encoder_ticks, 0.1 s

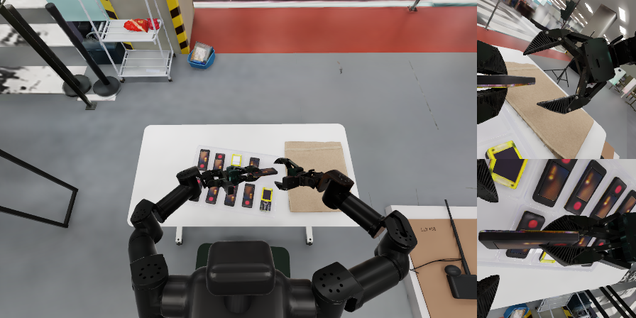R joints -59 -64 81 -100 -12 -1 27, 508 -147 131, 39 64 -66, 83 7 55, 89. L joints -48 31 -70 -68 -3 -33 -18, 500 -84 140, 24 -93 -26, -67 4 -75, 13. Camera 66 -10 1243, 42 3 -91, 3 -100 -2
1372,1324,2965,909,1910,2031,2358,89,1502,2398,1250,1271,2012,1677,1843,13

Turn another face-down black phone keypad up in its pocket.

1372,1324,2965,909,1910,2031,2358,88,1512,2410,1237,1225,2203,1772,1768,0
